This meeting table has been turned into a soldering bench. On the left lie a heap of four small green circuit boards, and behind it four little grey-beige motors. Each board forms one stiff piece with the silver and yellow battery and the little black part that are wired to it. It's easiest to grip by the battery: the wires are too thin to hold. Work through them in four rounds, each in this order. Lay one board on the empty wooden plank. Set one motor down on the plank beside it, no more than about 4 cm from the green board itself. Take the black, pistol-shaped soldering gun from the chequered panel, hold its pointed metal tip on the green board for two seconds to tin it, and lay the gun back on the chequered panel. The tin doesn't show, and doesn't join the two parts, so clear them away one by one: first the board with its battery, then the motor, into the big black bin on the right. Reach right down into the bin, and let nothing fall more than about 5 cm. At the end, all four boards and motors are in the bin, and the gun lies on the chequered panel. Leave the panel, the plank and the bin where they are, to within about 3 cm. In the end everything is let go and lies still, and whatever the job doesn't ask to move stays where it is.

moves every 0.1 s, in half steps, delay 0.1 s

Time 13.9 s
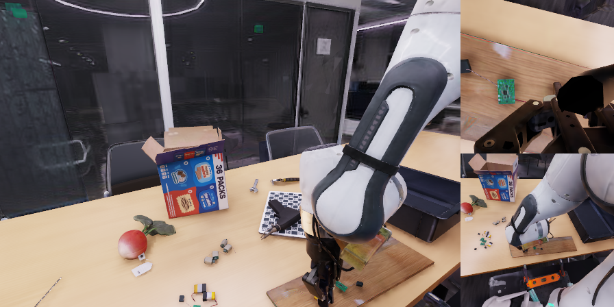C519 R554624344508598482423494437021e596462313

R502502516507498503490
R502502516507498503490
R504502512507498503490
R505502507
R506502501
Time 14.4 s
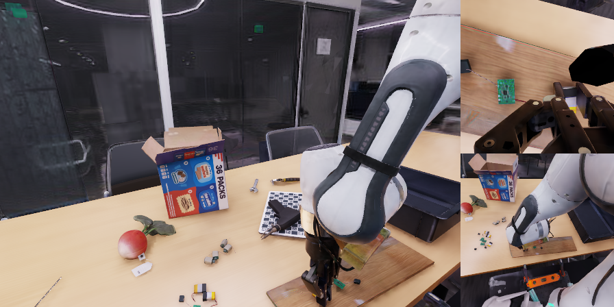C519 R554624346506599484423495436021e596462313

R505500497
R502500496
hold
hold
hold
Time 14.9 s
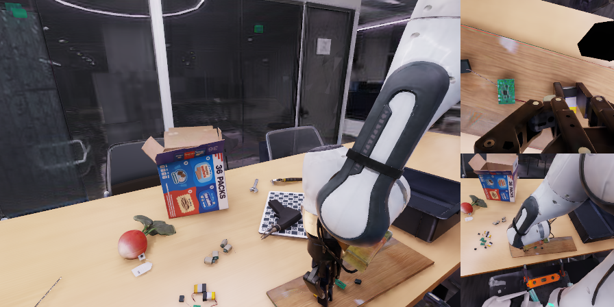C519 R554624346506599485423495436021e596462314

hold
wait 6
R500496500500500500519
R500496500500500500519
R500496500500500500519
R500496500500500500513
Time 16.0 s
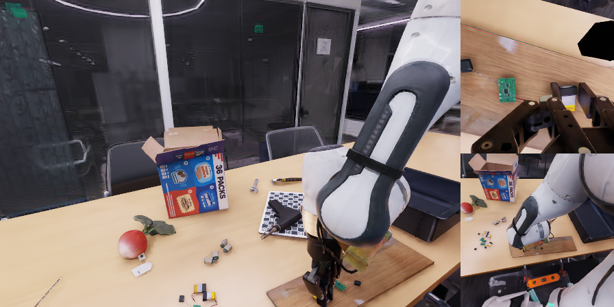C519 R554624346506599485424495436031e596462313

R498470504
R496446508
R477430516500494500500
R461422525500488500500
R440434533501480502500
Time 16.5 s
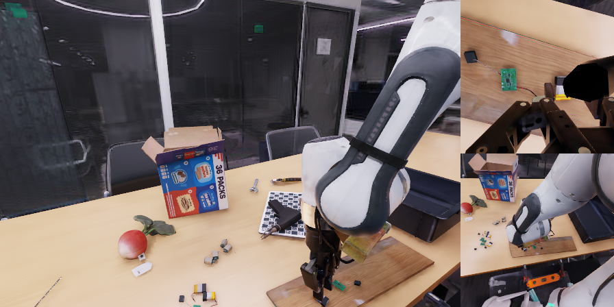C519 R552618348505599486424495435040e599460310

R424448539501474502500
R416470540501472502500
R410484539500472500500
R406498540499474498500
R402508542496476498500
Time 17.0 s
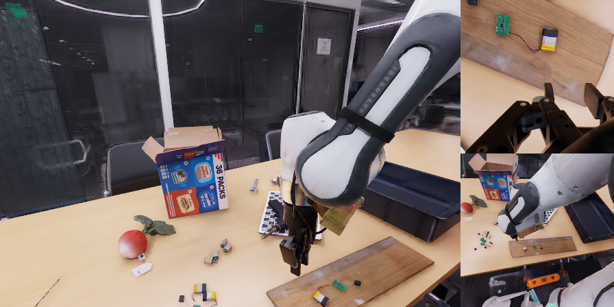C519 R540608354504600492434497425040e600459307

R401516543496476498500
R399520544496476498500
R397524545497474500500
R396524544497474500500
R396524544497472500500
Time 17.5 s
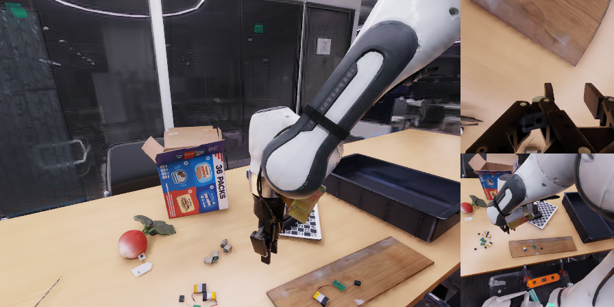C519 R523607362503600495444498417040e593463312

R396524544497472500500
R396524544497472500500
R396526544499472498500
R396526544499472498500
R399528541499472498500
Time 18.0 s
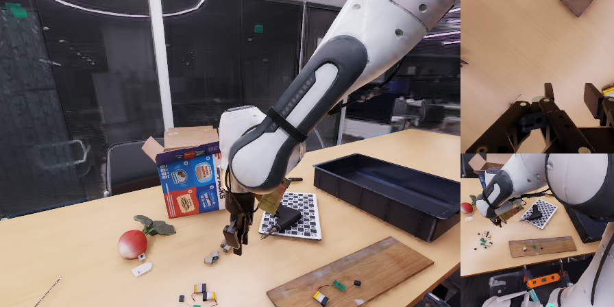C519 R504606370501600499460500409040e584470319

R424528531496480498500
R432528528496482498500
R440528525496482498500
R441526524496484498500
R448526520495486496500
